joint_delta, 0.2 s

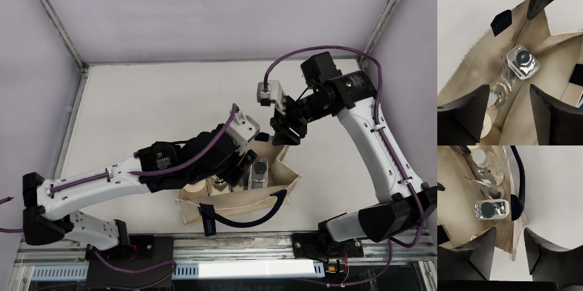R joints 19 80 93 -81 -38 -52, 225 -140 273, 9 68 -73, 98 -17 -4, 42. L joints -73 78 78 -37 -20 -14, 159 -41 265, 55 -61 -57, -75 -66 -2, 56. Camera -186 -8 946, 49 2 -87, -1 -100 -3

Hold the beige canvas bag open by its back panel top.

R500482458547502501501 L510505461556496499499
